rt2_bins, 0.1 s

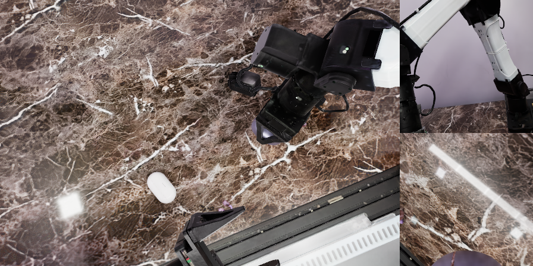R 201 -76 90, -19 40 -90, 48 -76 -44, 48. L 54 42 249, 15 -97 21, -96 -19 -19, 83. Camera 124 88 753, 17 -7 -98, -38 -93 0

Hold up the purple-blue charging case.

0 122 130 136 142 132 126 137 128 128 128 128 128 128 32
